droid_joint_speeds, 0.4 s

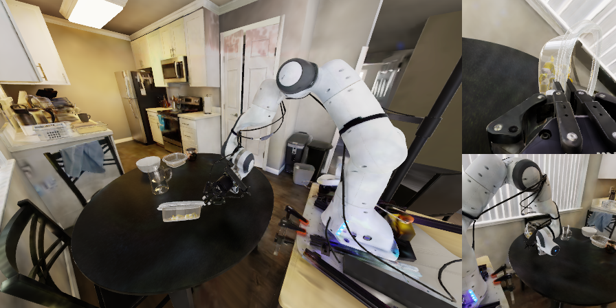R joints -12 42 14 -123 90 112 -26, 507 255 119, 13 97 -21, 75 5 66, 9. Camera 137 582 573, 51 -75 -41, -82 -57 1

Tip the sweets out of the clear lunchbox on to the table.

[0.02, 0.03, 0.43, -0.34, 1.22, 0.09, 0.14, 1.00]
